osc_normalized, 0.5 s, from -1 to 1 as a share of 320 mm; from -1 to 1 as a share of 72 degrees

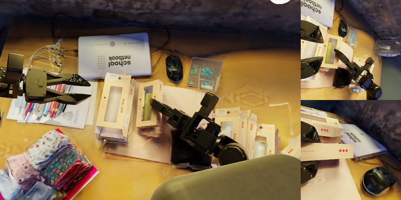R 411 71 61, 59 64 -49, 0 -61 -79, 34. L 383 277 236, 14 -85 -50, -99 -17 0, 29. Camera 152 75 869, 31 2 -95, 5 -100 0

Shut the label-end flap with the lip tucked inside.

[0.016, -0.035, -0.081, -0.137, -0.002, 0.003, -0.21, 0.000, 0.000, 0.000, 0.000, 0.000, 0.000, 0.35]
